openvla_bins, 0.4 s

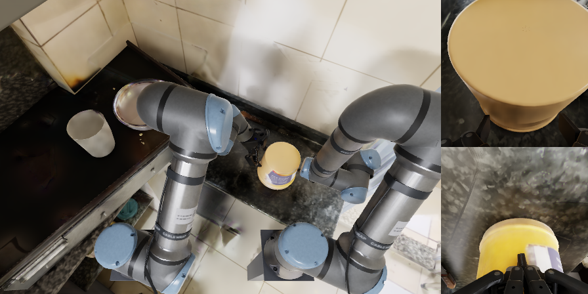R 353 105 1124, -52 21 83, -39 80 -45, 0. L 194 52 1167, 53 60 60, -40 80 -45, 88. Camera 1134, -1 -49 -87

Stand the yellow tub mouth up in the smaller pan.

127 127 129 128 128 128 0 128 128 127 128 128 128 254
